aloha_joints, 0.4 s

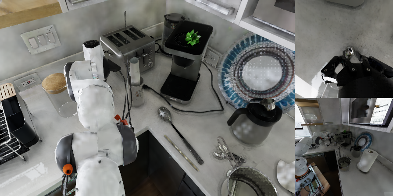R joints 28 57 8 -50 -7 114 -127, 694 438 20, 9 7 -99, -33 -94 -10, 50. Camera 92 -54 802, 62 23 -75, 35 -94 0
[0.487, 0.994, 0.142, -0.877, -0.115, 1.996, -2.214, 0.57]

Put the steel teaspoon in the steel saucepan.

[0.493, 1.031, 0.137, -0.830, -0.120, 1.996, -2.213, 0.53]
